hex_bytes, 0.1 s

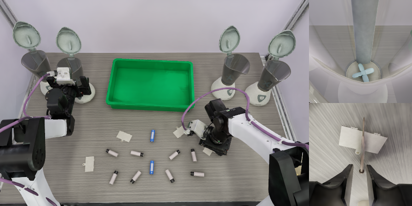R 256 826 269, -3 100 -1, 38 2 92, 23. L -325 743 547, 0 4 100, 100 0 0, 89. Camera 850, 0 86 50, 100 -1 0

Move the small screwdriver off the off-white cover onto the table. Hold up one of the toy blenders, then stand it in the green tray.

7FA7FB80E800800800BF9800800800800800800000
